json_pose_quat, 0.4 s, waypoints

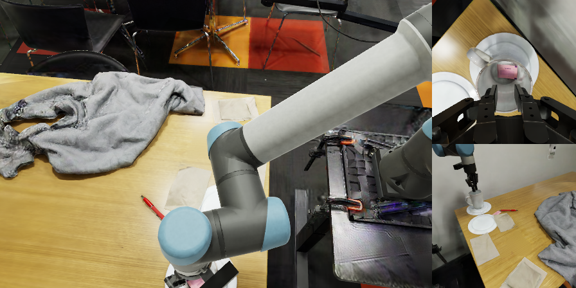R 539 320 160, -1 0 -100, 68 73 -1, 25. Camera 482 434 878, 6 -52 -85, -99 -12 0
{"arm": {"position": [0.539, 0.320, 0.160], "rotation": [0.003, -0.368, -0.930, 0.002], "gripper": 0.025}}

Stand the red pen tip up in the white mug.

{"arm": {"position": [0.655, 0.203, 0.142], "rotation": [0.173, -0.331, -0.926, -0.058], "gripper": 0.036}}
